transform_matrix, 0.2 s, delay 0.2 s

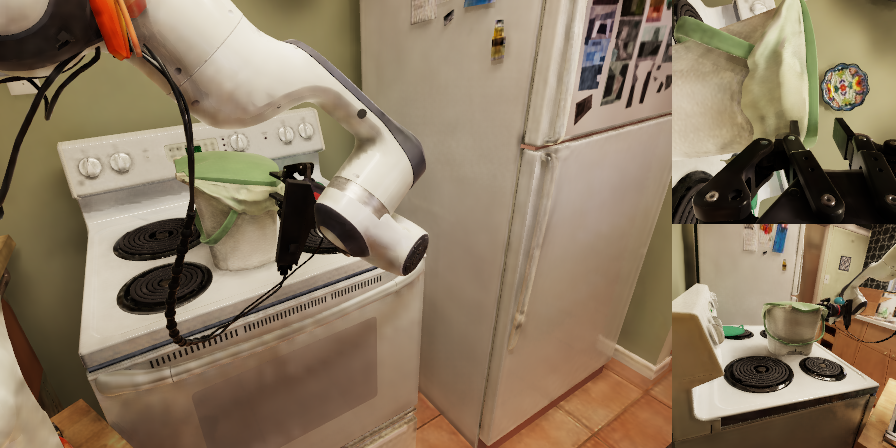R 521 65 203, 19 98 9, 21 -13 97, 37. Camera 5 -461 457, 73 54 -43, 57 -82 -5
matrix: -0.958 0.212 0.191 0.521 0.165 -0.133 0.977 0.065 0.233 0.968 0.093 0.203; gripper: 0.037

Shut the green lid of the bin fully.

matrix: -0.957 0.211 0.201 0.517 0.175 -0.134 0.975 0.042 0.232 0.968 0.091 0.200
